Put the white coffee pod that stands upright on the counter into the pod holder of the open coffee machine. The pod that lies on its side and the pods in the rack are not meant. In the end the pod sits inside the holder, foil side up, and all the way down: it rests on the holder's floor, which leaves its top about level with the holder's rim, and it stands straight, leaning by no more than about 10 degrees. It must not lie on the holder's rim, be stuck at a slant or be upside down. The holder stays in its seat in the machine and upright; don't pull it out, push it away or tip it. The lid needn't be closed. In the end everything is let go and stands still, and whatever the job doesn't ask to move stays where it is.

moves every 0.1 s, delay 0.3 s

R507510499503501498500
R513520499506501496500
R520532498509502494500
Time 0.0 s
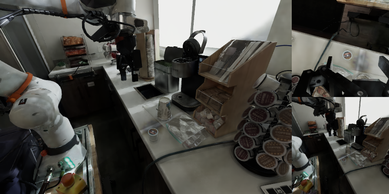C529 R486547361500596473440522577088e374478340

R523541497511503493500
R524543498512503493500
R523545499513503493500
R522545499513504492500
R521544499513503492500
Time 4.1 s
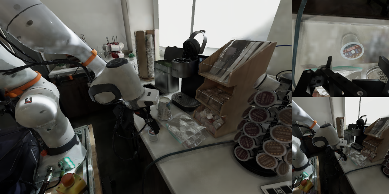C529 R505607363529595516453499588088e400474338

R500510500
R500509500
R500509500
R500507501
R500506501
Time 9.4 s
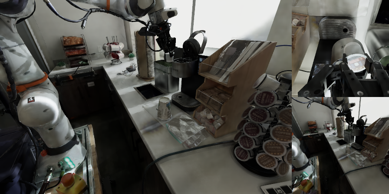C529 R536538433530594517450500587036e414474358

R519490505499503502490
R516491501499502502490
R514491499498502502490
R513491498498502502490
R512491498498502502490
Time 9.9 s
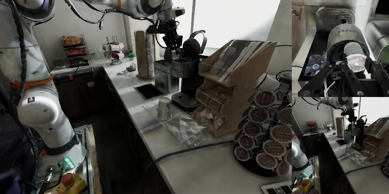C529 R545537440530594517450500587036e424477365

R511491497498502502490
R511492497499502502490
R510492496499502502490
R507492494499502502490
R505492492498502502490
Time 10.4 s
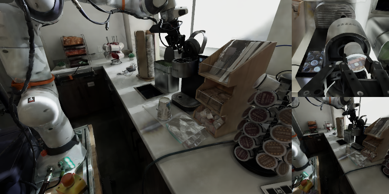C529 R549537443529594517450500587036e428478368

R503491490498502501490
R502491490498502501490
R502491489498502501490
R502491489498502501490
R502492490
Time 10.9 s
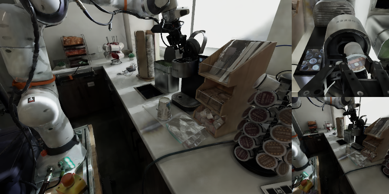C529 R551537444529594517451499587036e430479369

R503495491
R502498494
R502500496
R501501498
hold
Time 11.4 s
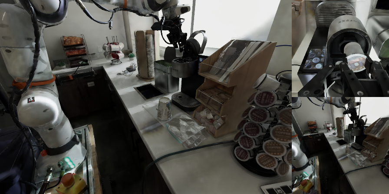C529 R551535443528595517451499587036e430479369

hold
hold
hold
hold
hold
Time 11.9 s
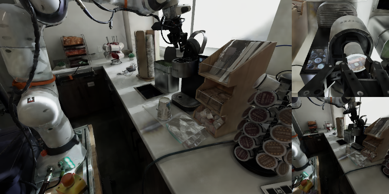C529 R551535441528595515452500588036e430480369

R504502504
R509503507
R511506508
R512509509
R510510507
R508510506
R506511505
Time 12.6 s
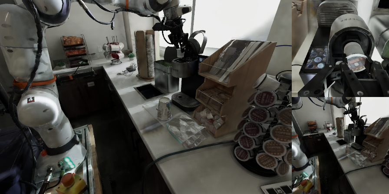C529 R553536442528595515452500588036e431480370

R505511504
R504513504
R503514503
R502513502
R500516501
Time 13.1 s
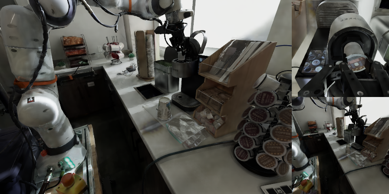C529 R554540443527595514452501588036e434482372

R500519501
R500517500
R499512500
R499509500
R499508500
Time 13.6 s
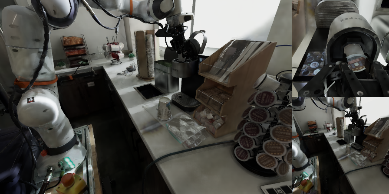C529 R555544444527595514452501588036e435482372

R499507500
R499505500
R499504500
R499503500
R499503500
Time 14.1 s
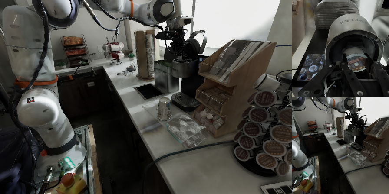C529 R555547444527595514452501588036e435482372

R499502500
R498502499
R497500499
R496500498
R496500498
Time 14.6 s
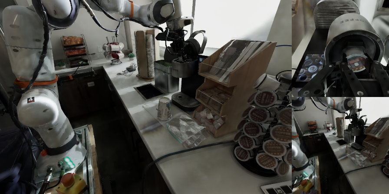C529 R556547444528595515452501588036e435482372

R496500498
R497500498
R499501499
hold
hold
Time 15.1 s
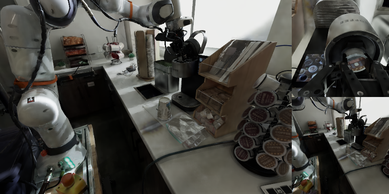C529 R555547444529595515452500588036e434482372

R500501500500500501531
R500501500500500501531
R500501500500500501531
R500500500500500501524
R500499501500500500515
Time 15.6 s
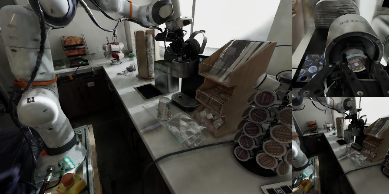C529 R555547444529595515452500588040e434482372

R501498501500500500506
R501497501
R501497501
R501497501
R501497501
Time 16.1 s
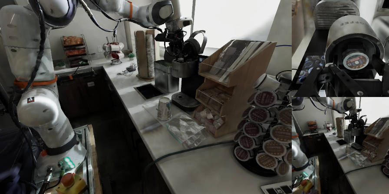C529 R555548444528595515452500588068e434482372

R501498501
R501498500
hold
R499486499
R497473499
R489454494
R480440490
R482452491
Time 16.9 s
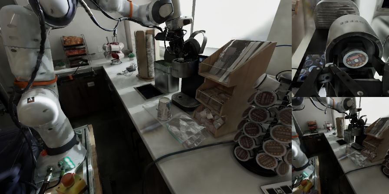C529 R555546444528595515452500588068e433481371

R487471493
R494491497
R499504499
R501507501
R501507501
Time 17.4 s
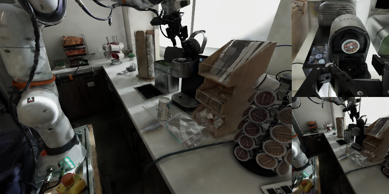C529 R550529441529595516452500588068e429479369

R501506501
R501504500
hold
hold
R502499501
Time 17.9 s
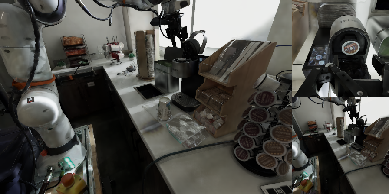C529 R550530441528595515452500588068e429479369

R502499501
R502499500
R501499500
hold
hold
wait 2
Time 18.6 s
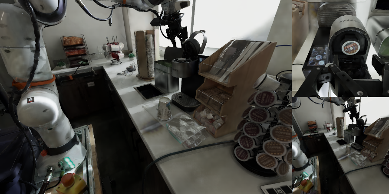C529 R550530441528595515452500588068e429479369

hold
hold
hold
hold
hold
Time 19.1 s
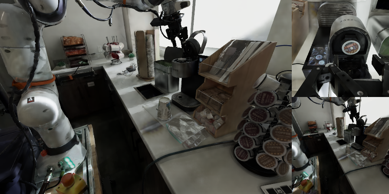C529 R550530441528595515452500588068e429479369

hold
hold
hold
hold
hold
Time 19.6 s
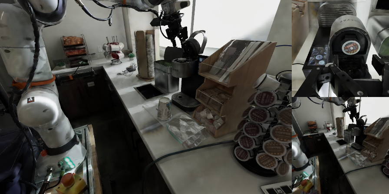C529 R550530441528595515452500588068e429479369

done
